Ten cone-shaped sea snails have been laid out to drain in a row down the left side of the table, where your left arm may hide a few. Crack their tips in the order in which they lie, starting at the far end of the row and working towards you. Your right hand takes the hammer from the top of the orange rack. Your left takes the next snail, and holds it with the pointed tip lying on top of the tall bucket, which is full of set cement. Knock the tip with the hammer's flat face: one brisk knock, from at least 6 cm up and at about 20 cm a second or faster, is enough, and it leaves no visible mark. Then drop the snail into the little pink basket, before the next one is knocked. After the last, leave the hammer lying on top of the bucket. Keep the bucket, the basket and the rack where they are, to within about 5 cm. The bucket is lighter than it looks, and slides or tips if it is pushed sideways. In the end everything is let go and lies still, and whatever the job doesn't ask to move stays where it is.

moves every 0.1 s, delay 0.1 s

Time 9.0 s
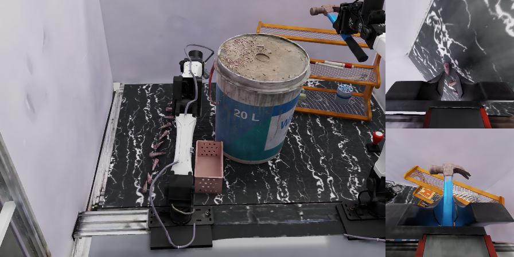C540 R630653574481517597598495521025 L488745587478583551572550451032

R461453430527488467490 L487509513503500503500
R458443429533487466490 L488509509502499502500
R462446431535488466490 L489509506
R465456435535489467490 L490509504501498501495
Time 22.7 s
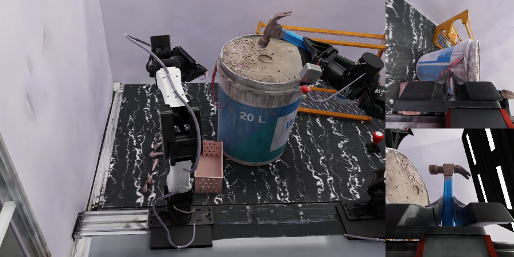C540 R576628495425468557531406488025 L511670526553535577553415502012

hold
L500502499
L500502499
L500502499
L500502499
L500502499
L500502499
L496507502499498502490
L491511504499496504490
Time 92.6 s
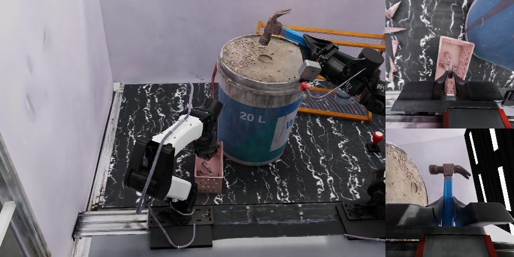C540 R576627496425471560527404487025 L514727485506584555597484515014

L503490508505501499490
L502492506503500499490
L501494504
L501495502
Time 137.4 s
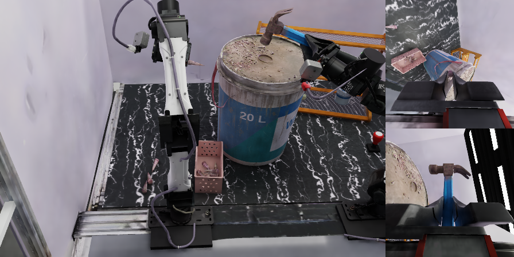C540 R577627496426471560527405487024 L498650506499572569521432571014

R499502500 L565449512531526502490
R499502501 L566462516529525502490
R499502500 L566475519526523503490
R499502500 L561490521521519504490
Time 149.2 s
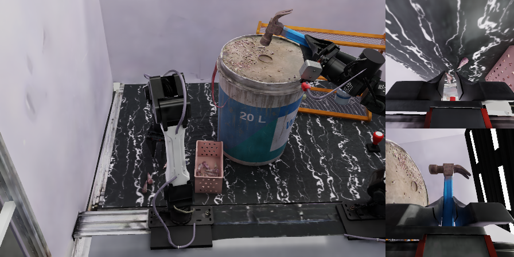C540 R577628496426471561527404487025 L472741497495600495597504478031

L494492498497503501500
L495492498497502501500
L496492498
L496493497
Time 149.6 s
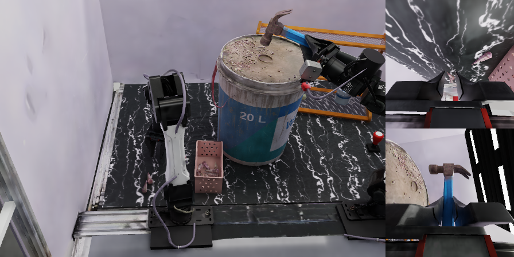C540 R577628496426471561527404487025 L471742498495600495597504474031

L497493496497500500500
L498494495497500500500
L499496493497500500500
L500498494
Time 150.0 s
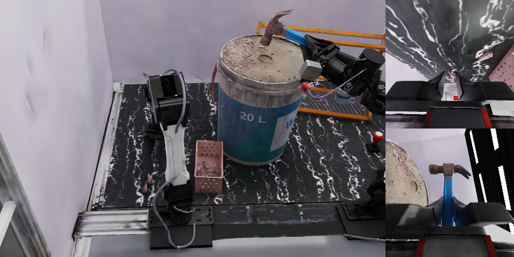C540 R577628496426471561527404487025 L470740498494600494596504474031

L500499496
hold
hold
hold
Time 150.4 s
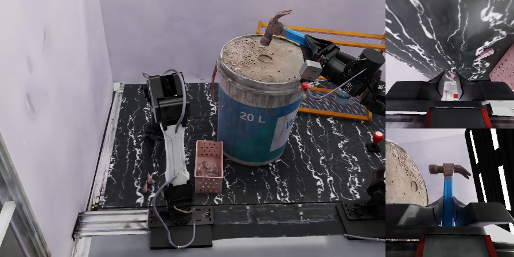C540 R577628496426471561527404487025 L470740497494600492596503473031

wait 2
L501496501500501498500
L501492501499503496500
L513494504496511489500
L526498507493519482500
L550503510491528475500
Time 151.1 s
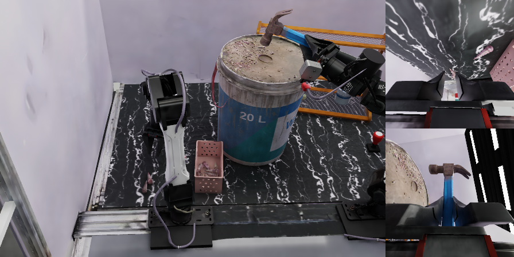C540 R577628496426471561527404487025 L470738498496600492595501469031

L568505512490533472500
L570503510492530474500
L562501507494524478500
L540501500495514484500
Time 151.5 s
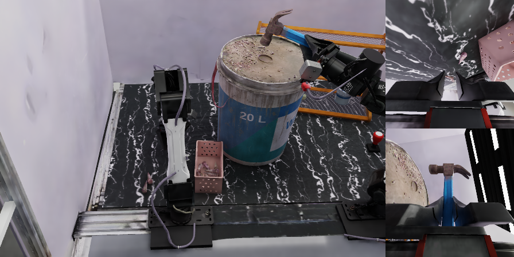C540 R577628496426471561527404487025 L485739504513598483580480444031

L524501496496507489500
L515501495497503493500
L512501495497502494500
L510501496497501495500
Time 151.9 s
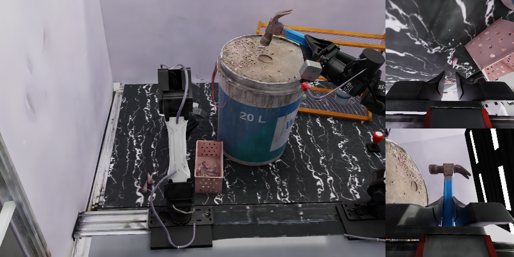C540 R577628496426471561527404487025 L490739505518596480574473438031

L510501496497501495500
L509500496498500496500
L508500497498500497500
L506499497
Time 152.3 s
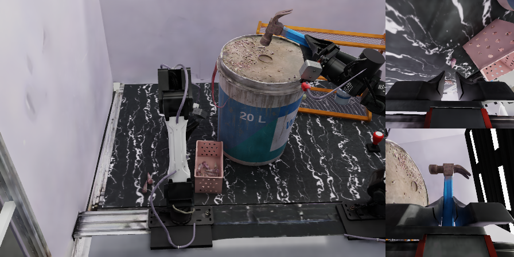C540 R577628496426471561527404487025 L491740504521595478573470439031

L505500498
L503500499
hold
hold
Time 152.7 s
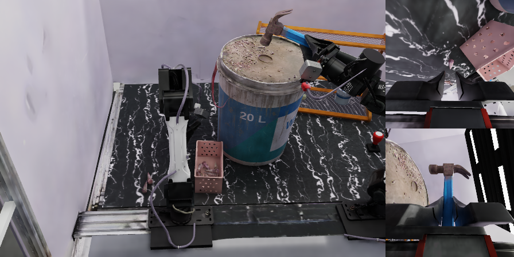C540 R577628496426471561527404487025 L492739504522595477572468438031

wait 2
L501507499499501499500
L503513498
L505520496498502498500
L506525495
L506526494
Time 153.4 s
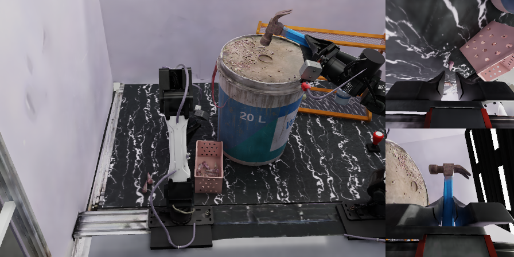C540 R577628496426471561527404487025 L493742503523594475572467439031

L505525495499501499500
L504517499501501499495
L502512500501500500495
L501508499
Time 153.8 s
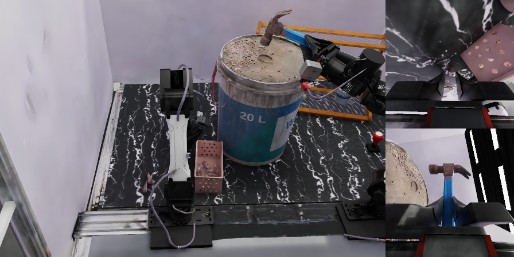C540 R577628496426471561527404487025 L495747502523593473571465439029

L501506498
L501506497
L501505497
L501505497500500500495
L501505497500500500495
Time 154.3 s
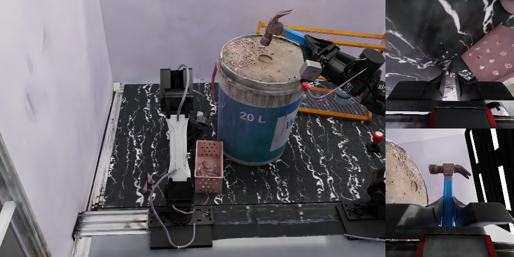C540 R577628496426471561527404487025 L495747502523594474571465438026

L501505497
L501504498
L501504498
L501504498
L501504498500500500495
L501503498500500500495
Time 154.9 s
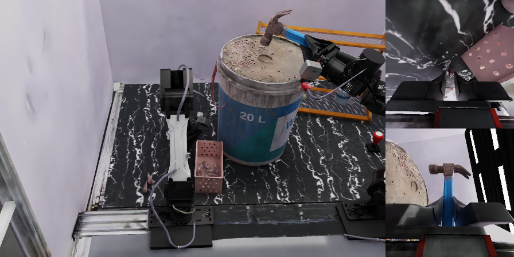C540 R577628496426471561527404487025 L495748502523594474571465438022

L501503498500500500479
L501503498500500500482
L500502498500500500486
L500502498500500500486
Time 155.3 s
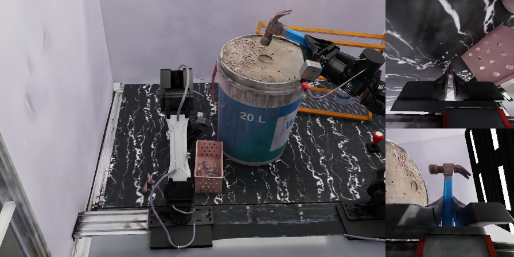C540 R577628496426471561527404487025 L495748502523594474571465438014

L500502498500500500486
L498489499501498500490
L495476500501495500490
R500500499 L491450502506488501490
L487426506510481501490
R500500498 L485404510517475501490
R500500497 L485395510521471501490
R500500497 L490397500520469499490
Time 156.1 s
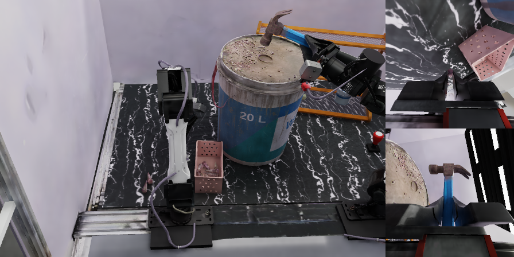C540 R577628496426471561527404488025 L492731505525596488580473446014

R500500497 L495402494519469497490
R501500498 L499405492519468495490
L501405491520468494490
L504405491522468493490
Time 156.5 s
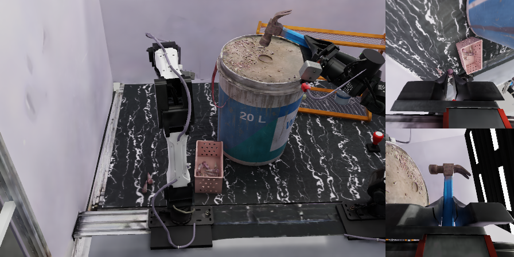C540 R577628496425471560527404488025 L490703506525595517592482465014

L506405491524468491490
L511406491525469489490
L513407492526469487490
L519408494526471483490
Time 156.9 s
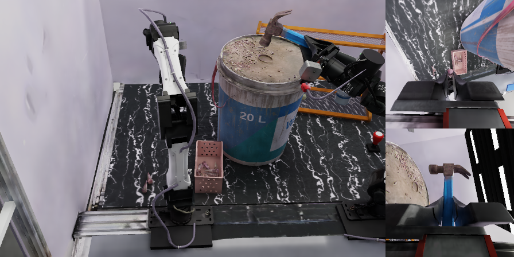C540 R577628496426472561527404488025 L493676504523586545597481487014

L523410495526474481490
L531415498525478477490
L538419500525481474490
L544428504523484470490
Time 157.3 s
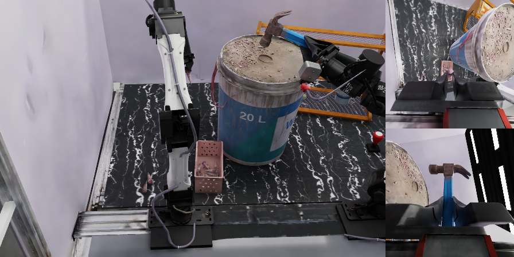C540 R577628496426472561526404488025 L500652503523570568594466504014

L546431510522486468490
L548441517519487467490
L549450523516488467490
L550469528509489468490
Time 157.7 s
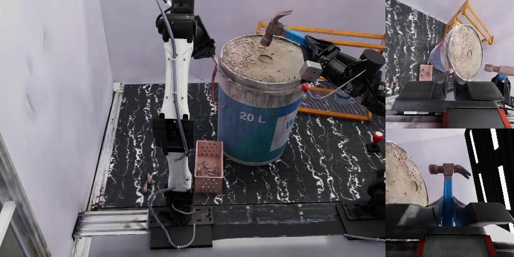C540 R577628496426471561527404487025 L518640503535553577580441504014

L550481532505489470490
L543493533501488476490
L537500532499488480490
L524503528498488487490
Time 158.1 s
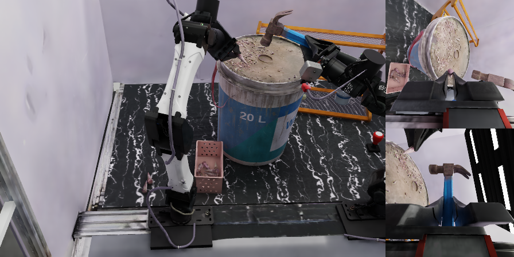C540 R577628496426471561527404487025 L536644508545551574565425512014

L516508526497488492490
L508508522498490496490
L503507518499491498490
L499501514501493499490
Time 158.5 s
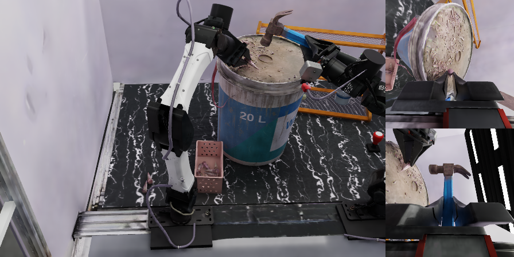C540 R577628496426471561527404487025 L543652511544557570560424524014

L497498512502494500490
L496500511502495501490
L496502511501495502490
L496501510502495502490
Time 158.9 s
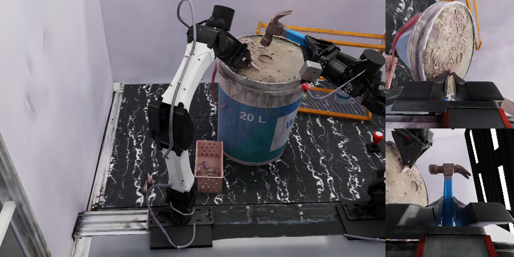C540 R577628496426471561527404487025 L544653512543558569558423527014

L495501510502496503490
L495501510502496503490
L495501510502496503490
L495501510502496503490
L495501510502496503490
L495500509502496503490
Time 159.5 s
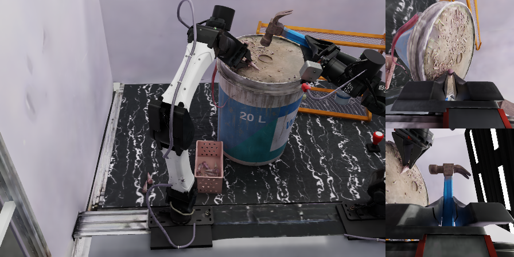C540 R577628496426471561527404487025 L544654513543558569558423528014

L495499508503496503490
L494498506503497502490
L494497504502497502490
L495497502502498501490
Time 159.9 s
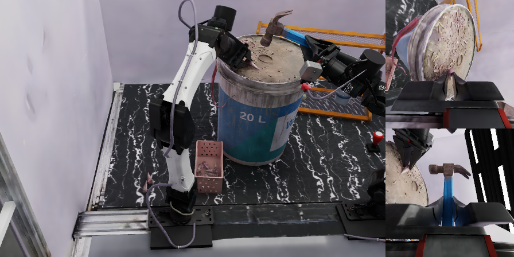C540 R577628496426471561527404487025 L544654514541558570559424529014

L498497500
L498497499
L499497498
L500497498
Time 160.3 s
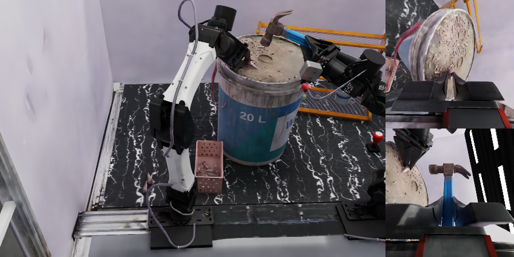C540 R577628496426471561527404487025 L543654515539558571559425529014

L500497498
L500497498
L500497498
L500497498
L500497498
L500497498
L500497498
L500497498
L500497498
L500498498
L501498498
L501498498
L502498499
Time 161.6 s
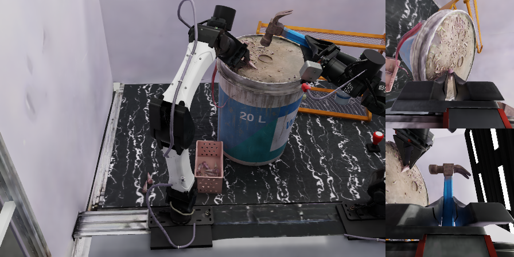C540 R577628496426471561527404487025 L543654515539558572560425528014

L502498500
L502498500
R495500499 L502503500
R491500498499501501490 L501507500
R492500498 L501508501
R496497500 L502507502
